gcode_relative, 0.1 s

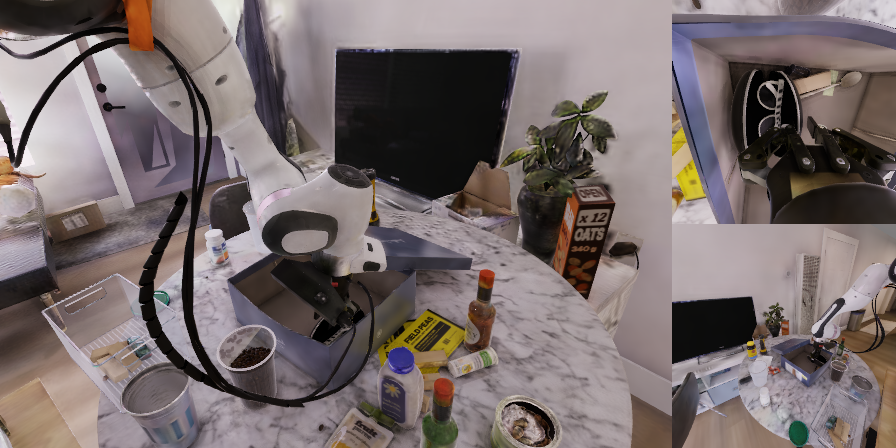R 564 -7 51, 0 26 -97, 1 97 26, 30. Camera 160 -420 578, 66 59 -47, 64 -77 -7

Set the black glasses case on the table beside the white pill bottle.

G91 G1 X0.0 Y0.0 Z0.0 A0.0 B0.0 C0.0 S29.5
